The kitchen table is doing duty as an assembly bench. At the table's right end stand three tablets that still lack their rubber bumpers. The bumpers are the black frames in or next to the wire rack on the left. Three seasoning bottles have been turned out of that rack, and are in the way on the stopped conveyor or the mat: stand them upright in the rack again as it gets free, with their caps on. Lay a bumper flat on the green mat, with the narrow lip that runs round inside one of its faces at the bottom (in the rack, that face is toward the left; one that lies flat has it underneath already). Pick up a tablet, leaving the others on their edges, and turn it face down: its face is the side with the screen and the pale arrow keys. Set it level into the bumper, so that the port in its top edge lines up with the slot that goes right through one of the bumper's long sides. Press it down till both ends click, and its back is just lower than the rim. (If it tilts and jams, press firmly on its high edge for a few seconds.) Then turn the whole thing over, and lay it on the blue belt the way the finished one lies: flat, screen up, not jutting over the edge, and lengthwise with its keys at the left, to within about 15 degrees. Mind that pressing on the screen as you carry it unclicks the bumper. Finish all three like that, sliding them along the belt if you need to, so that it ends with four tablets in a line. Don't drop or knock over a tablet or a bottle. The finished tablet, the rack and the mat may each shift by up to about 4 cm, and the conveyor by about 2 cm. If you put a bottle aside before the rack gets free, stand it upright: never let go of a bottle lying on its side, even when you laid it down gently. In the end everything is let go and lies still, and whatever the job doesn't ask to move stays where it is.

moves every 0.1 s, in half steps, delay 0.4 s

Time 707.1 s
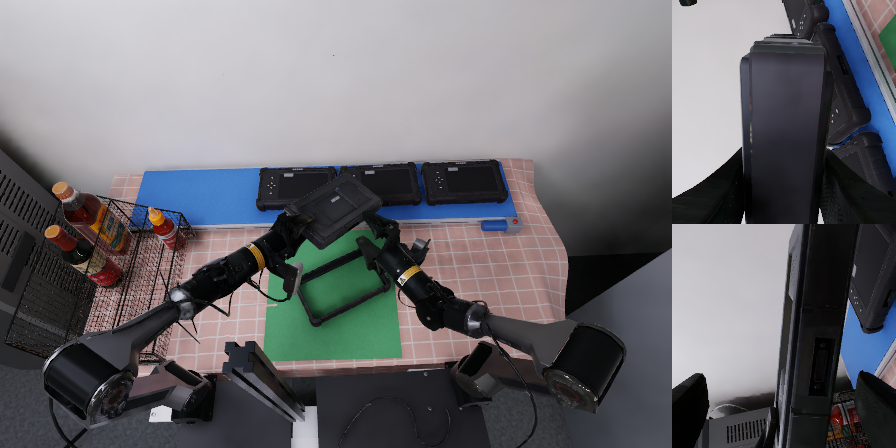C559 R508683358440511579493598481072 L480681360565529570478596480035

R548552493475488449485 L500528468494510498490
R552552493475486451500 L500530466494510500490
R556552493474484453500 L500528466496510498490
R558554497474482453500 L500526466496512498490
R558556499474478453500 L498524466496512498490
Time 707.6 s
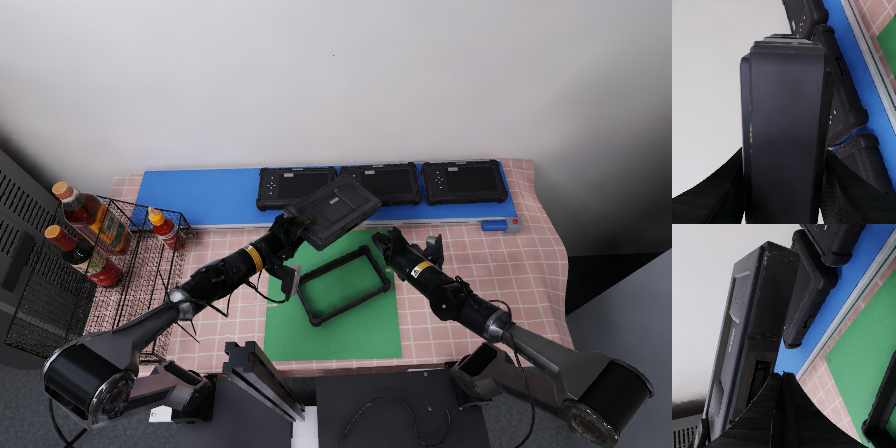C559 R516691356446540574528591470000 L479683359567529569479596479035

R550564503472474457500 L498524466496512498490
R544570504470472460500 L498524466494510498490
R530574506470466464500 L498526466494510498490
R520576507470464468500 L498528464492510498490
R506574508471460474500 L498528464492510498490
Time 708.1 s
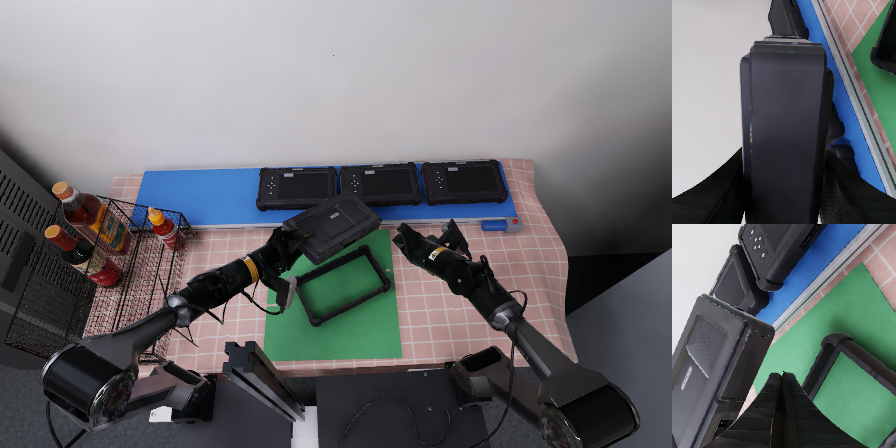C559 R528697357456564563559573466000 L478688354570531564478595478035

R498572508471460478500 L498528464492510498490
R490566505473458481500 L496528464492510498490
R484562501473456483500 L496528464492510498490
R482554495475454485500 L496528462492512498490
R482548491475452485500 L496528462492512498490
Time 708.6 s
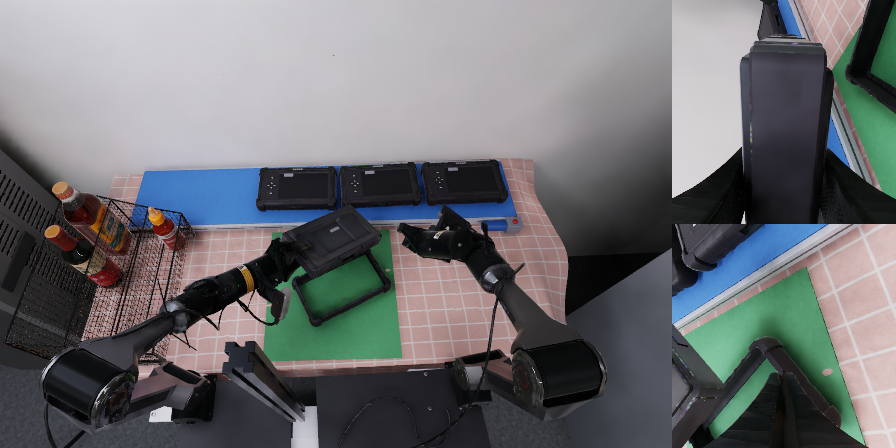C559 R534709361462582543582551474000 L477693349574533559477594476035

R483538483475452485500 L496528460490510497490
R483532479475452485500 L496530460490510497490
R483526473477452485500 L496532460488510497490
R485522471477454485500 L496530462488510497490
R491520472481466489500 L500524468490508497490
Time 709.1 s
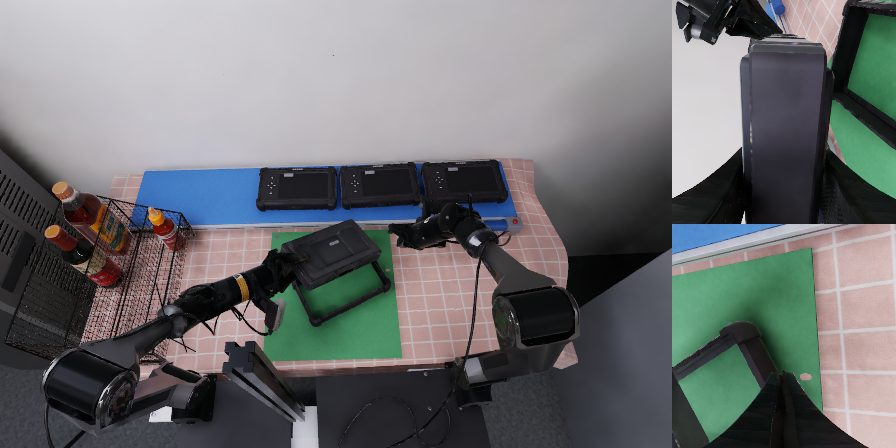C559 R532716365463590522592539496000 L476697344578534553476594475035

R491518472480470491500 L500524470490506497490
R491518474480472491500 L499526472488506497490
R491518476480472491500 L497526472488506497490
R493518476482478491500 L497524474488506499490
R491518476483476489500 L499522478490504499490
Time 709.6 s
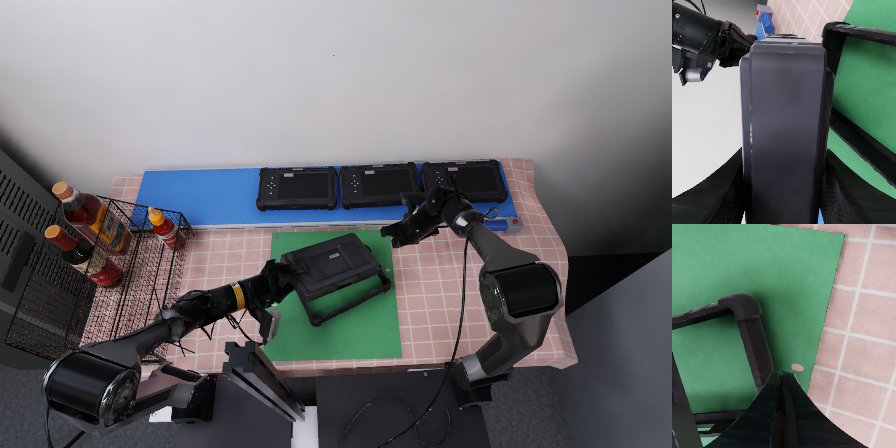C559 R530718365468595506593530521000 L475700339580535548475593473035

R489518475481472489500 L501518482490502497490
R487518473479470489500 L501516484490502497490
R493518474480480491500 L501516486492502498490
R499516476484488493500 L501516486492500498490
R503516478486496495500 L501514488494500500490
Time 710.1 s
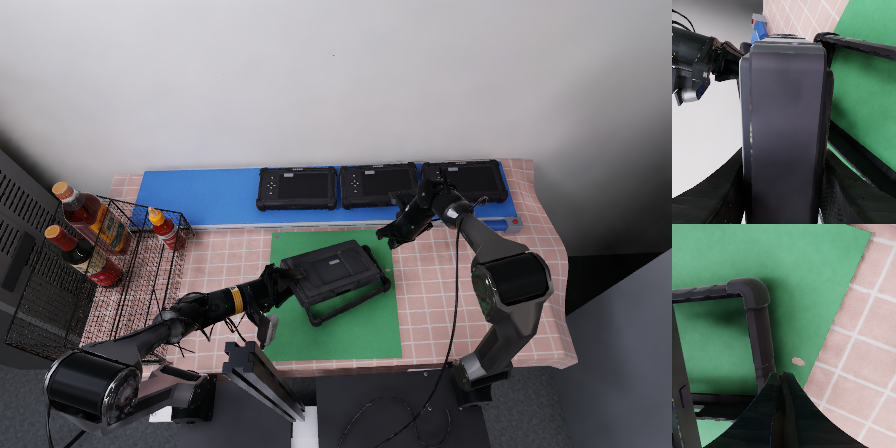C559 R528718365473596497590526536000 L475702336582536545475593472035

R503514480488498497500 L500506494
R501514480486498497500
R501514480486498497500
R501512482490500497500
R501506490
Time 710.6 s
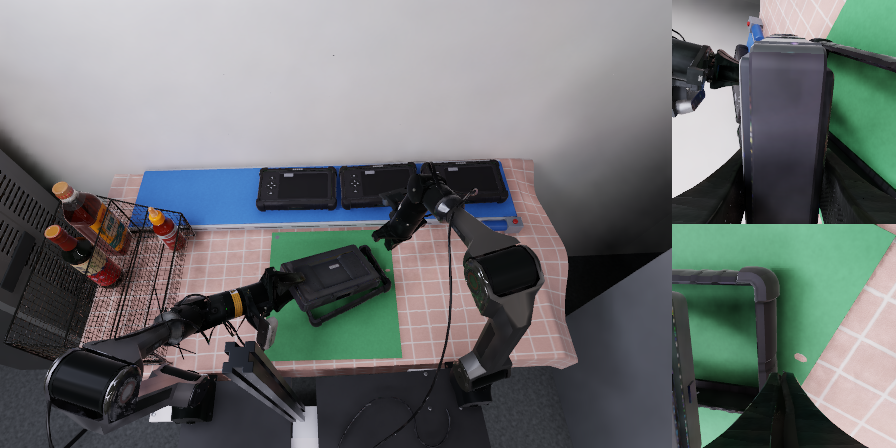C559 R526719364477597491586525544000 L474703335582537544476592469035

R500504494
R502504494
R502504494
R502504496
R502502496
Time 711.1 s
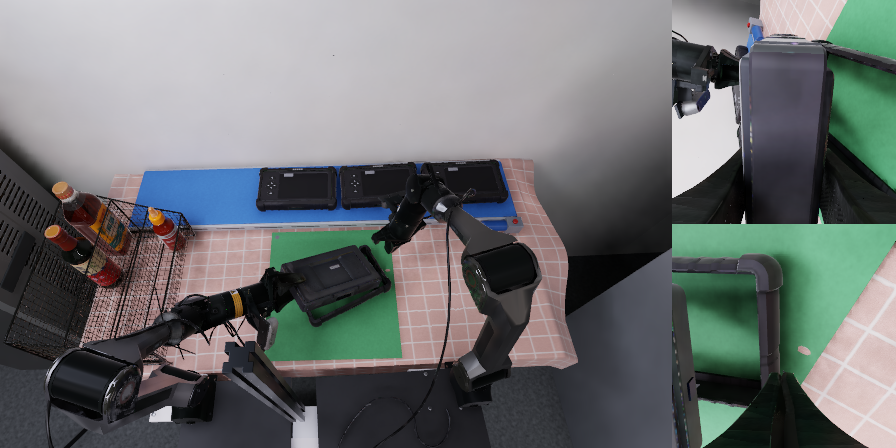C559 R526720362478597487586526544000 L475703334582537544476592469035

R500502498
R500500500
hold
hold
L500514502
L500528504
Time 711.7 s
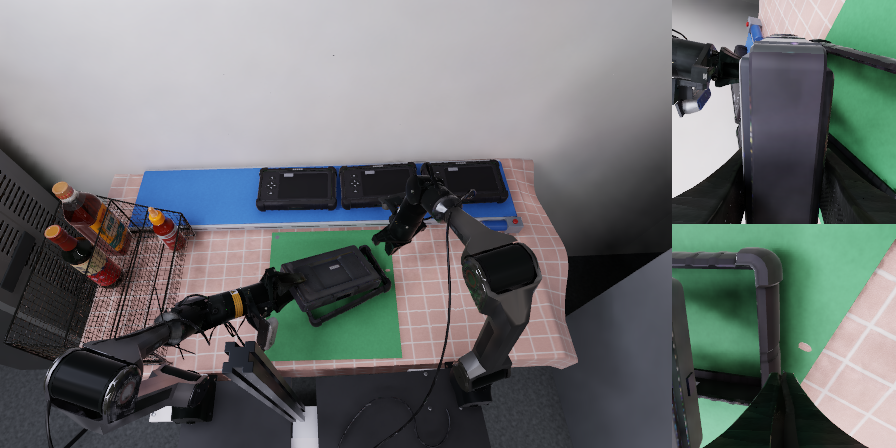C559 R527720361478597486586526543000 L475703335582537544475592469035

L502540504
L502542502502502502490
L502526502
L500510504
L500498504
L500496506
L500500506510508503490
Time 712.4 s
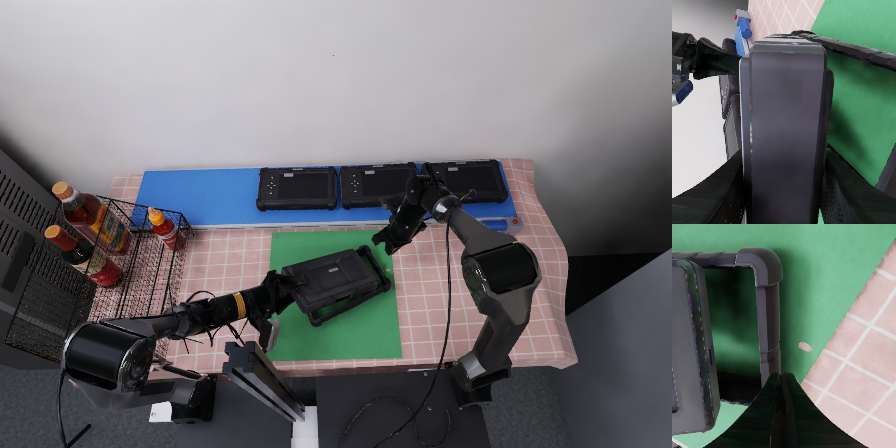C559 R527720361478597486586526543000 L474710336581539544474591467035

L502506504520512507490
L502508502525514511490
L502510502529514512490
L504514502520510507490
L504518500512506503490
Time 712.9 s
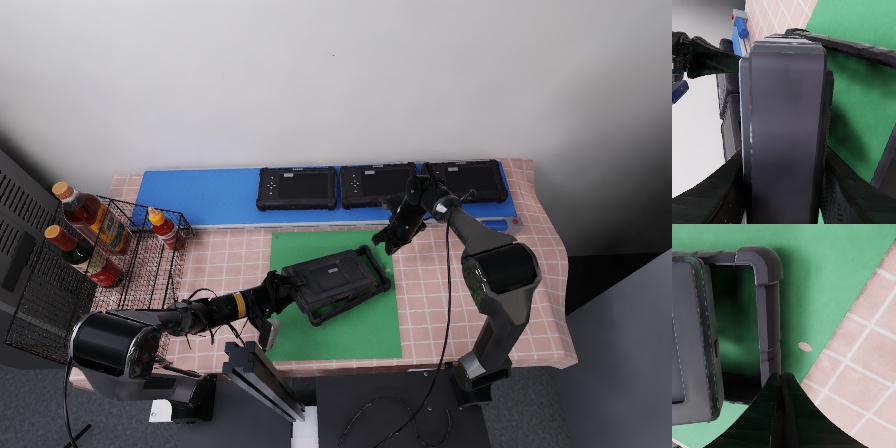C559 R527720361478597486586526543000 L474712336581539544473591469035

L502522498506502498490
L500526498
L496532496500500502490
L496534492498502504490
L496524492498502504540
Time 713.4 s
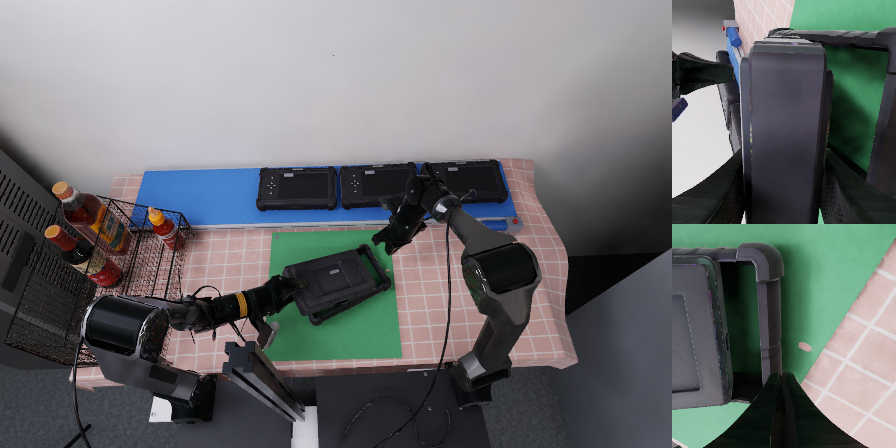C559 R527720361478597486586526543000 L474715337582539543466592483035

L497518490498502504540
L497518490498502504540
L495524488496502508538
L495528486493504510523
L493528484493504510510
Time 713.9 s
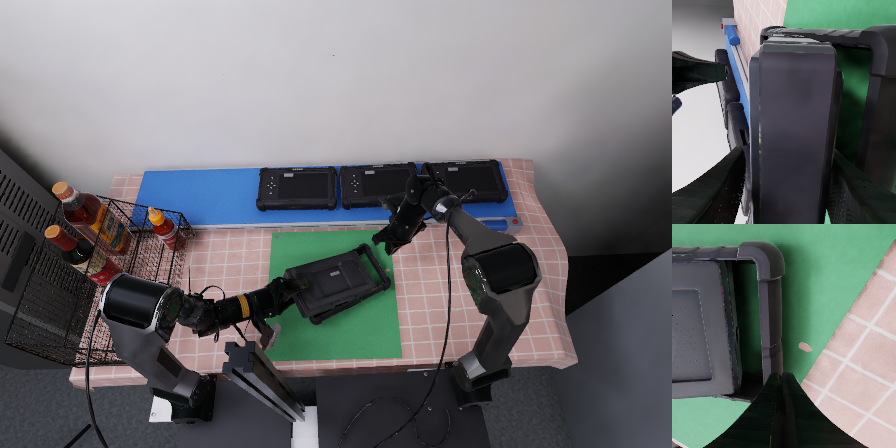C559 R527720361478597486586526543000 L474718338582536544467593484051

L495524486494504508500
L497518486496504506500
L497516488496502506500
L497514490496502504500
L496512492
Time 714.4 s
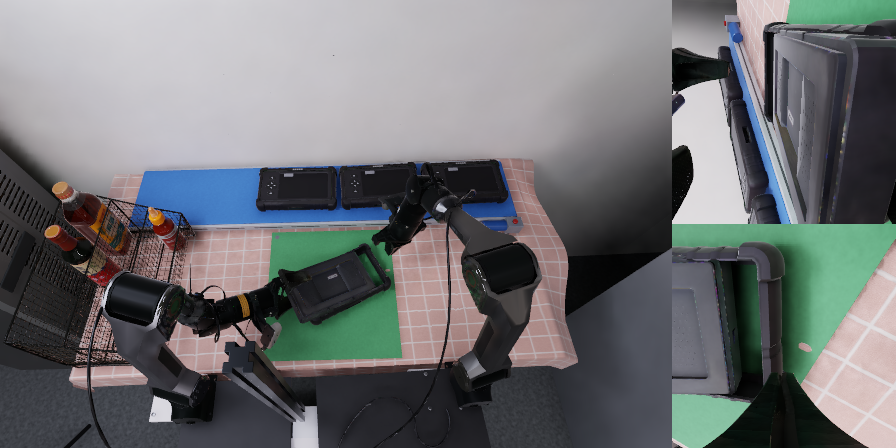C559 R526720362478597486586526543000 L474718338582536545468593484099

L471502482494496504500
L445492473492490504500
L447488475492490502500
L465492482486482501500
L476494493480472501500
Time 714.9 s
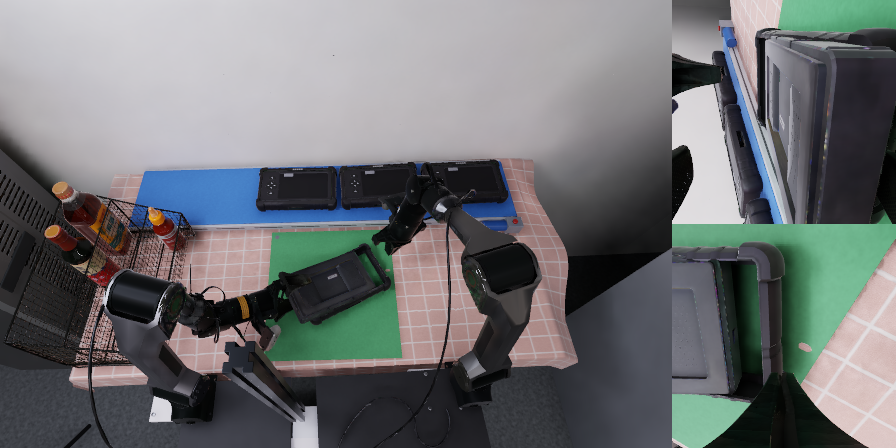C559 R526720362478597486586526543000 L474720337582538544466593484099

L478498501474462501460
L478502505470458498460
L480508505468456496460
L482510505468456496460
L486512505468458496460
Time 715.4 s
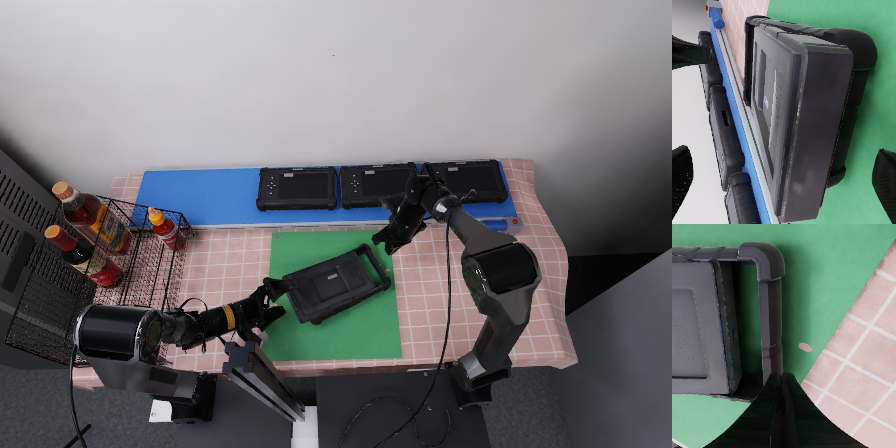C559 R526720362478597486586526543000 L465719332575544549466590472092

L488512503466458494464
L492508504466458494480
L496500508468458492500
L500494508468460490500
L502492506467460488500
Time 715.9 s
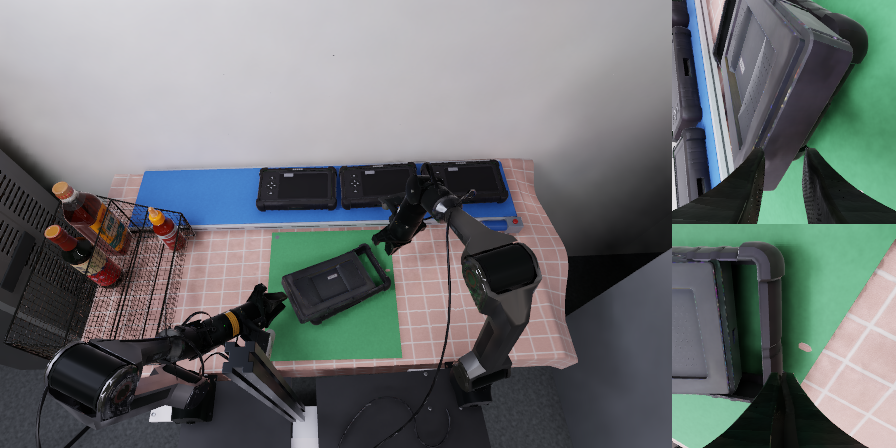C559 R526720362478597486586526543000 L462722332560557556475580445011

L506490504467462488500
L508488502465464488500
R488510497 L508486500465466488500
R476518493 L508484500463466486500
R466526492500500502500 L508484500463468484500
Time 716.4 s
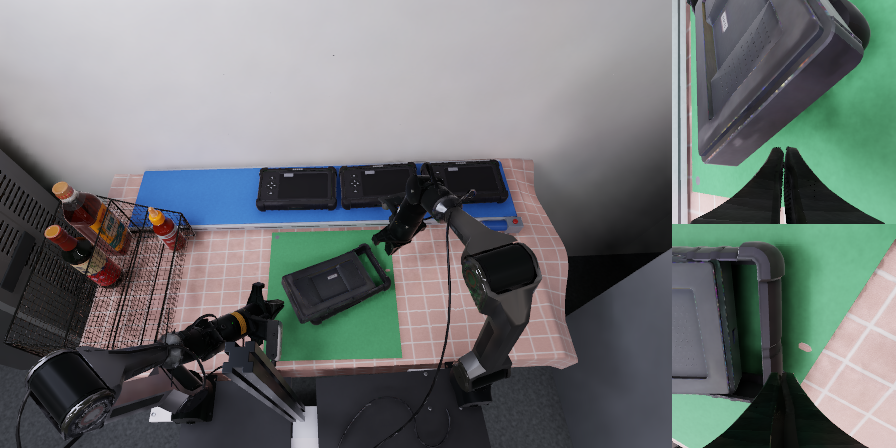C559 R527720362478597486586526543000 L460724331546570555493565424000

R466534492 L510484501461470482500
R468540492 L510484501463474482500
R468542490 L512486501461476480500
R472540491502502504500 L512490503463476480500
R478538493 L510494503469480484500
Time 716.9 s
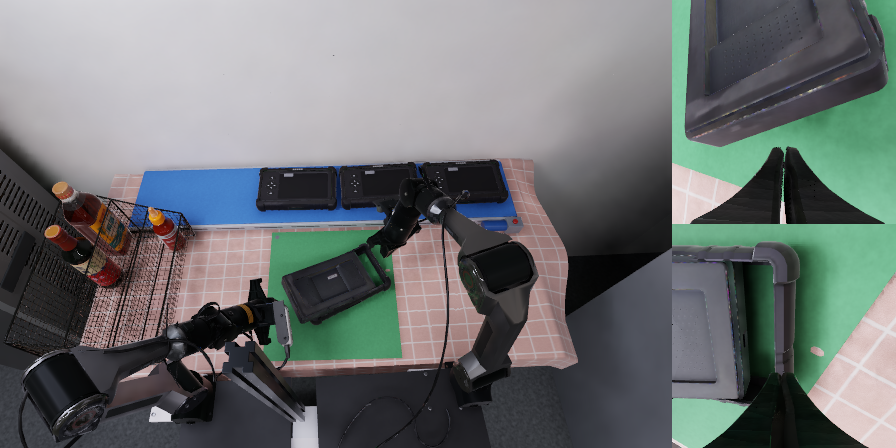C559 R523722360479597485586526545000 L460724331536581546516544412000

R484534495 L508494502475484487500
R490524497 L508494502485490489500
R492520498 L508492504487492489500
R492520496 L510492507487492489500
R492524496 L510492507487492489500
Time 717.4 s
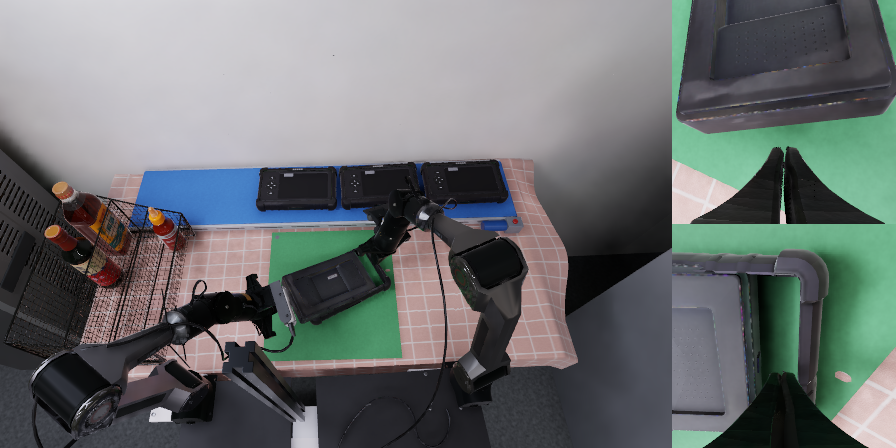C559 R518729359478597486586526545000 L460724331538587532535518408000

R492524496 L510492507487492489500
R494524496 L510492507487492489500
R496520496 L510490507490494491500
R496514496 L510490507494498492500
R498510496 L510490507498500494500
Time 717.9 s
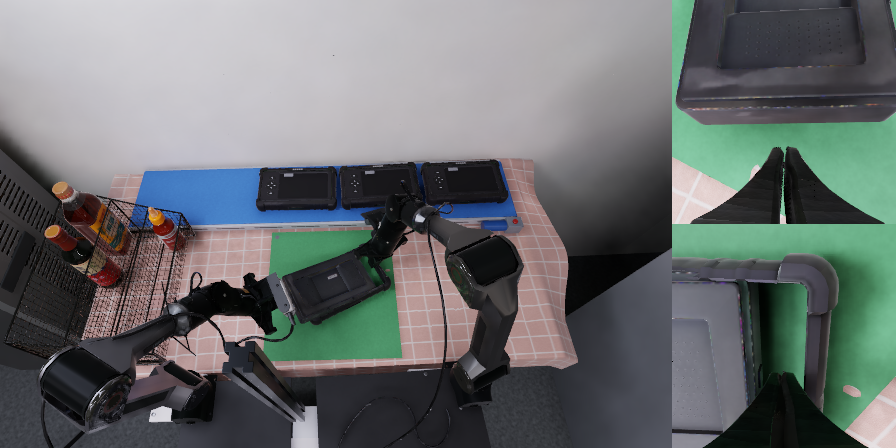C559 R517732358478597486586526544000 L459724331540588526542507410000

R498508498 L510490507
R498508498 L510490505
R498508498 L510490505
R500506498 L508490504
L506494502
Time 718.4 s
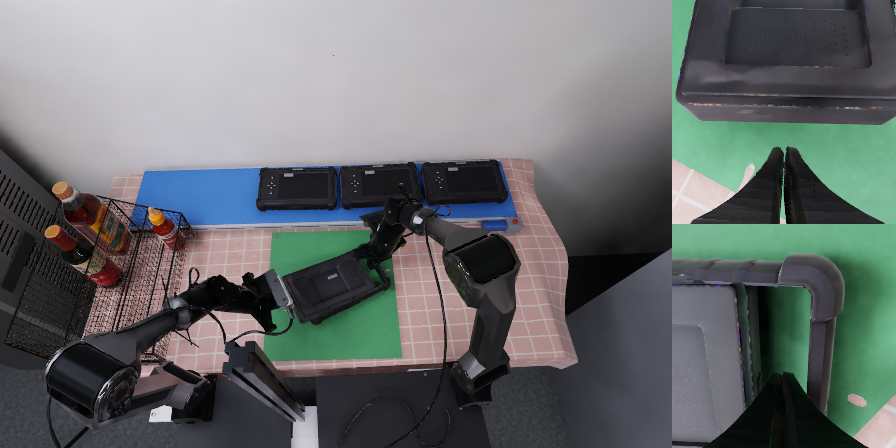C559 R516734358478597486586526544000 L459725331542588522545501411000

L504496502
hold
hold
hold
hold
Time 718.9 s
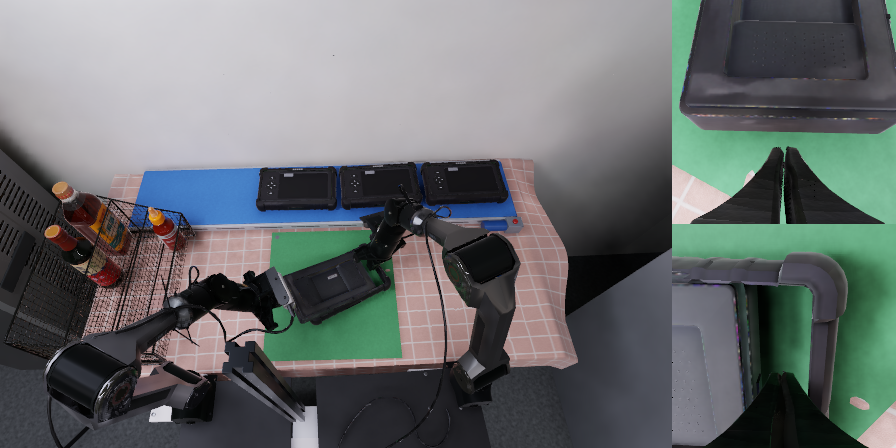C559 R516735358477596486586527544000 L460724332543588522545500411000

R496502498 L506500502
R490504497 L514500507
R486506495 L520500509
R484506495 L521502511500498498500
R482500493 L517498513
R480496491498504504500 L511492517504496496500
R478492491498504506500 L509488518506496496500
R475488487496502508500 L511486521508496496500
R469486482496502508500 L513482525508494494500
